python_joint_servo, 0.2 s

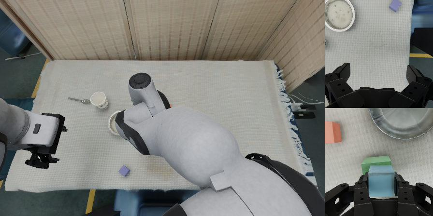R joints 16 27 11 -118 -8 144 88, 529 19 76, 0 0 -100, -98 19 0, 33. L joints 1 -41 0 -153 0 113 45, 332 256 319, 2 -1 -100, -100 -2 -2, 85. Camera 240 -74 858, 40 3 -91, 7 -100 0
right.servo_j([0.288, 0.464, 0.188, -2.055, -0.137, 2.510, 1.536])
right.gripper.move(0.033)
left.servo_j([0.018, -0.724, 0.007, -2.673, -0.007, 1.965, 0.785])
left.gripper.move(0.085)

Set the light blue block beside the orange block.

right.servo_j([0.286, 0.456, 0.189, -2.057, -0.134, 2.504, 1.535])
right.gripper.move(0.000)
